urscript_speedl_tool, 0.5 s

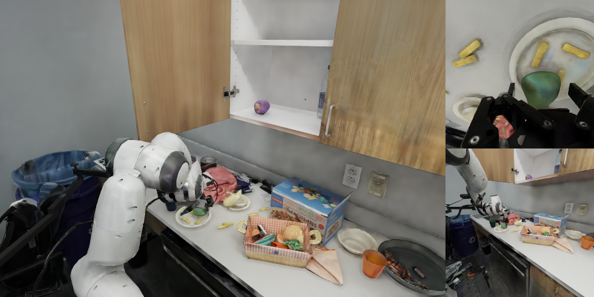R -115 775 1063, 9 94 33, -97 1 23, 88. Camera 834, 0 39 92, 100 0 0

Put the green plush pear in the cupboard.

speedl(in_tool([0.007, 0.000, 0.039, 0.00, 0.00, 0.00]), a=5)
rq_move(0)
